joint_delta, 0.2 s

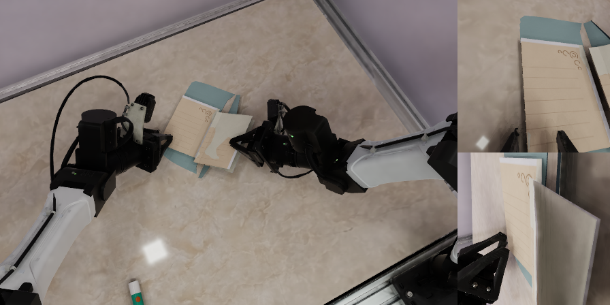R joints 27 112 43 39 -13 83, 406 -156 50, 66 57 -48, -37 -32 -88, 2. L joints -33 150 115 -8 25 2, 499 -22 21, 31 -72 -62, -78 -57 26, 32. Camera 147 1 766, 32 -17 -93, -45 -90 1

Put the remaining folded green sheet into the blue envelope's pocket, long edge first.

R501512505506500498498 L500500500500500500499
